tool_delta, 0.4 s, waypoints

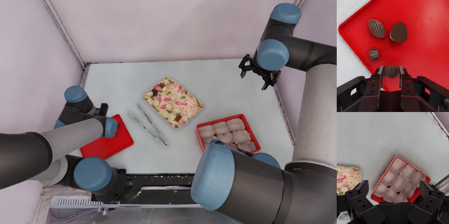R 310 648 516, -1 100 -3, 72 -1 -69, 85. L -390 915 466, -1 100 1, -7 1 -100, 22. Camera 960, -4 86 51, 100 4 0

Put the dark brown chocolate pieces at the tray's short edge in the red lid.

R500500500 L499503504499500500514
